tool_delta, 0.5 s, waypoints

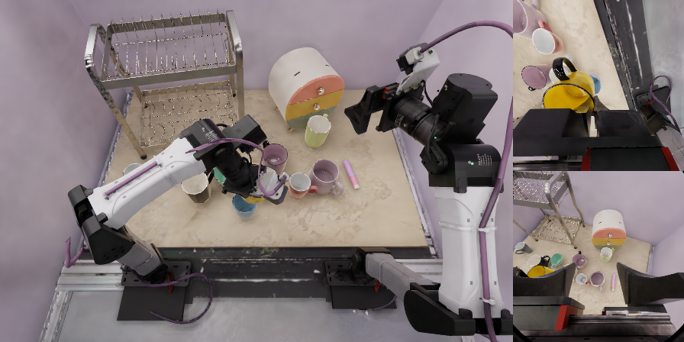R 250 437 416, -38 26 89, 92 1 39, 89. L -22 636 283, 42 90 -14, -39 4 -92, 5. Camera 858, 0 87 49, 100 -1 0

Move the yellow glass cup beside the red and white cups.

R500500500 L568492586483499532495
